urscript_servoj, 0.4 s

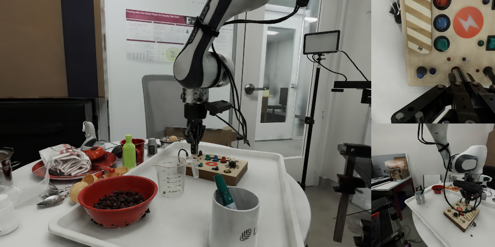R joints 1 52 -17 -99 24 148 -24, 623 -172 65, 0 -1 -100, 10 100 -1, 0. Camera 358 505 293, 40 -90 -18, -91 -41 2
servoj([0.0231, 0.9087, -0.3027, -1.7331, 0.4140, 2.5885, -0.4148])
rq_move(254)

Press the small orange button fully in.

servoj([0.0170, 0.9250, -0.2945, -1.7237, 0.4143, 2.5990, -0.4170])
rq_move(255)
